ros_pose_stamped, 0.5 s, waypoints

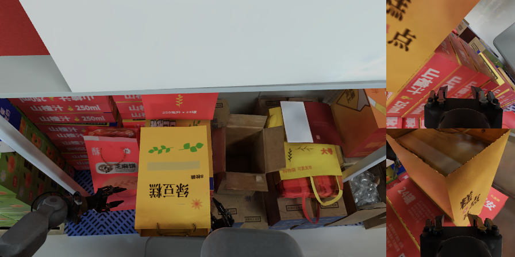R 322 -14 -152, 73 56 38, 12 -66 74, 56. L 347 322 -215, 38 -68 -62, -70 22 -68, 56. Camera 33 57 1077, 43 0 -90, 4 -100 2
right_pose: {position: {x: 0.3224, y: -0.0145, z: -0.1524}, orientation: {x: 0.390, y: 0.395, z: 0.824, w: 0.112}}
right_gripper: {position: 0.0557}
left_pose: {position: {x: 0.3470, y: 0.3217, z: -0.2150}, orientation: {x: 0.448, y: -0.781, z: 0.435, w: 0.005}}
left_gripper: {position: 0.0559}

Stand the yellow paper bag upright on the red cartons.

right_pose: {position: {x: 0.3224, y: -0.0147, z: -0.1524}, orientation: {x: 0.390, y: 0.395, z: 0.824, w: 0.112}}
right_gripper: {position: 0.0570}
left_pose: {position: {x: 0.3336, y: 0.2842, z: -0.2048}, orientation: {x: 0.496, y: -0.573, z: 0.643, w: -0.108}}
left_gripper: {position: 0.0568}
